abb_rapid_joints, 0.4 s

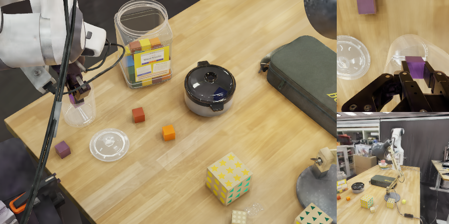R joints 23 26 16 -140 -28 164 58, 338 323 76, 0 0 -100, -10 100 0, 25. Camera 127 -459 1000, 32 53 -78, 86 -51 0
MoveAbsJ [22.5,25.7,16.4,-140.4,-28.3,164.3,57.9], vmax, fine, tool0;
g_MoveTo 25.0;

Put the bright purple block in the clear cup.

MoveAbsJ [23.2,26.7,15.5,-140.0,-29.0,164.9,58.1], vmax, fine, tool0;
g_MoveTo 40.0;
